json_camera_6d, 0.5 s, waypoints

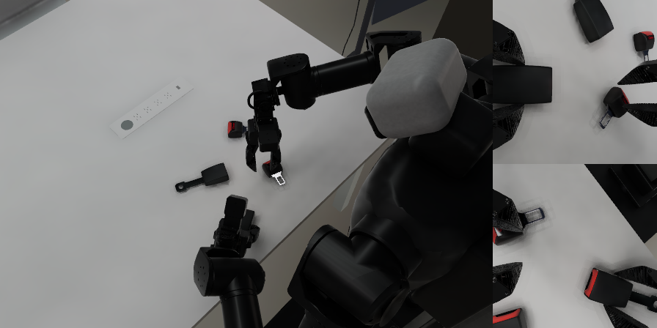R 48 12 1344, 2 72 70, -100 8 -5, 39. L -11 165 1299, 18 -18 97, 96 23 -14, 49. Camera 1216, 0 -52 -85
{"right": {"position": [0.048, 0.012, 1.344], "rotation": [0.090, 0.693, -0.715, -0.996, 0.079, -0.049], "gripper": 0.039}, "left": {"position": [-0.011, 0.165, 1.299], "rotation": [0.200, -0.956, -0.216, 0.963, 0.233, -0.138], "gripper": 0.049}}

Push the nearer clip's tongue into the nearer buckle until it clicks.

{"right": {"position": [0.065, -0.018, 1.353], "rotation": [0.305, 0.660, -0.686, -0.949, 0.269, -0.163], "gripper": 0.066}, "left": {"position": [-0.011, 0.171, 1.301], "rotation": [0.191, -0.961, -0.199, 0.965, 0.221, -0.141], "gripper": 0.004}}
